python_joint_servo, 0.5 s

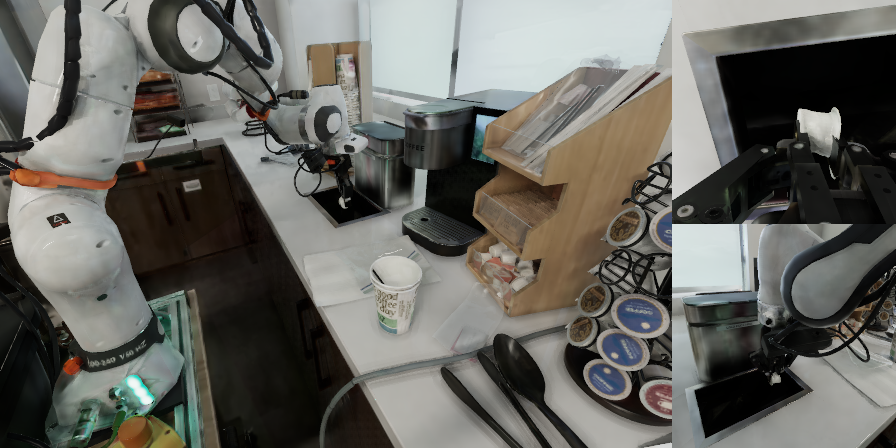R joints 20 28 7 -106 -12 139 46, 593 292 33, 11 -2 -99, 20 98 0, 19. Camera 196 -546 480, 34 80 -49, 90 -43 -8
arm.servo_j([0.353, 0.494, 0.128, -1.859, -0.207, 2.427, 0.807])
arm.gripper.move(0.019)

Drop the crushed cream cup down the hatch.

arm.servo_j([0.353, 0.493, 0.128, -1.860, -0.207, 2.427, 0.807])
arm.gripper.move(0.042)
